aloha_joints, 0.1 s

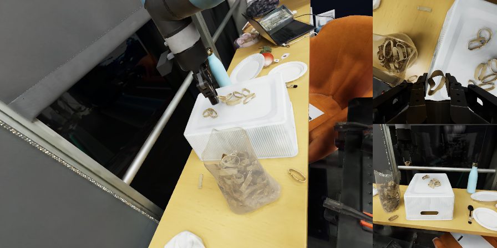R joints -188 -74 83 -99 -90 -43, 614 46 310, -1 0 -100, 56 -83 -1, 28. Camera 303 371 583, 69 -44 -57, -72 -51 -48
[-3.285, -1.291, 1.457, -1.724, -1.573, -0.743, 0.33]

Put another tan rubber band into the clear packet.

[-3.205, -1.355, 1.442, -1.657, -1.569, -0.501, 0.00]
